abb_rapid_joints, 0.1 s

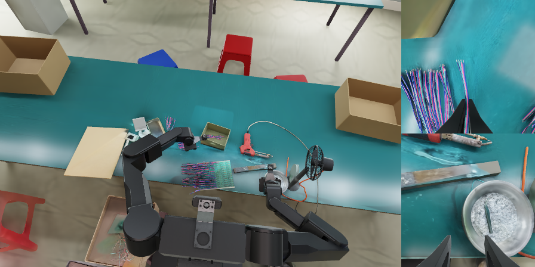R joints -14 59 46 -128 -38 -54 64, 350 -316 104, 57 -11 -82, 1 -99 14, 35. L joints 67 -22 -87 60 64 -30 -64, 531 110 38, 6 -12 -99, -94 -33 -1, 4. Camera -102 18 1269, 52 3 -86, 10 -99 2
T_ROB_R: MoveAbsJ [-14.3,59.2,45.8,-127.5,-37.9,-53.8,63.7], vmax, fine, tool0;
T_ROB_R: g_MoveTo 35.2;
T_ROB_L: MoveAbsJ [67.3,-22.4,-87.5,60.0,64.4,-29.9,-63.6], vmax, fine, tool0;
T_ROB_L: g_MoveTo 3.6;

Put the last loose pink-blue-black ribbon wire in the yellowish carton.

T_ROB_R: g_MoveTo 35.3;
T_ROB_L: MoveAbsJ [70.0,-23.3,-87.6,64.2,62.9,-31.1,-65.7], vmax, fine, tool0;
T_ROB_L: g_MoveTo 0.0;
